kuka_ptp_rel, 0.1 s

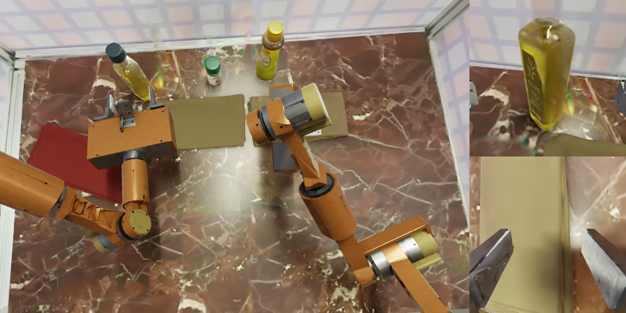R joints 153 -93 -103 -84 -16 122 108, 493 -245 91, 23 -40 -89, -97 -6 -23, 42. L joints -25 98 -145 98 136 105 -148, 553 121 137, 92 22 -33, 23 -97 0, 79. Camera 317 -99 717, 18 0 -98, 0 -100 0

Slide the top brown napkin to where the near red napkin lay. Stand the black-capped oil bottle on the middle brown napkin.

R: PTP_REL {A1 -1.56, A2 -0.33, A3 1.48, A4 0.90, A5 -1.34, A6 -2.72, A7 -0.71}
R: GRIP(42.0)
L: PTP_REL {A1 0.38, A2 -0.50, A3 1.38, A4 -1.92, A5 0.84, A6 -2.23, A7 0.46}
L: GRIP(79.9)
